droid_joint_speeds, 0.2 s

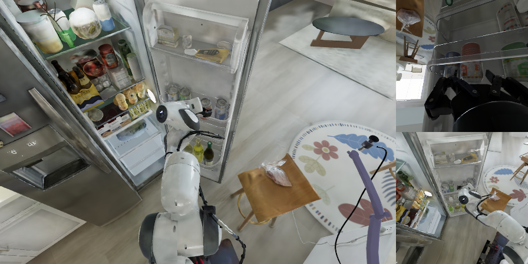R joints -15 29 -8 -80 -54 143 74, 762 -387 1171, 40 -72 -57, 87 49 0, 82. Camera 119 -88 1926, 54 -22 -81, -38 -93 0

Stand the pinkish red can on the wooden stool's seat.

[-0.03, 0.08, 0.01, 0.08, 0.01, 0.02, -0.02, 0.06]
